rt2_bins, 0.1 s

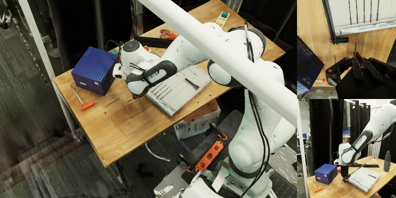R 561 103 87, -2 0 -100, -99 10 2, 2. Camera -41 552 1234, 40 -36 -84, -67 -74 -1

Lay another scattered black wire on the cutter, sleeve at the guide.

0 118 109 128 128 128 132 255
